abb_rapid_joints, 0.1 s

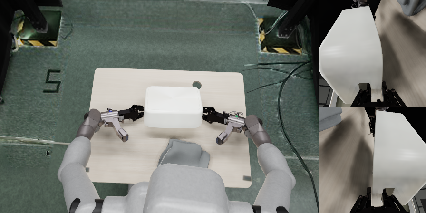R joints 33 30 -56 -33 -68 -63 -37, 462 -135 63, 33 92 -23, 44 7 90, 21. L joints -31 27 47 -31 74 -66 35, 459 128 61, 30 -93 -23, -44 8 -90, 21. Camera 33 49 1286, 35 1 -94, 4 -100 0
T_ROB_R: MoveAbsJ [32.8,30.3,-56.1,-33.2,-67.8,-62.7,-37.1], vmax, fine, tool0;
T_ROB_R: g_MoveTo 20.6;
T_ROB_L: MoveAbsJ [-31.0,26.7,47.3,-30.9,74.3,-65.7,34.9], vmax, fine, tool0;
T_ROB_L: g_MoveTo 20.7;

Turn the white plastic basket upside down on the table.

T_ROB_R: MoveAbsJ [33.8,29.1,-58.5,-30.4,-73.2,-60.7,-43.3], vmax, fine, tool0;
T_ROB_R: g_MoveTo 5.0;
T_ROB_L: MoveAbsJ [-34.2,26.2,57.1,-27.2,74.8,-62.1,43.7], vmax, fine, tool0;
T_ROB_L: g_MoveTo 6.9;
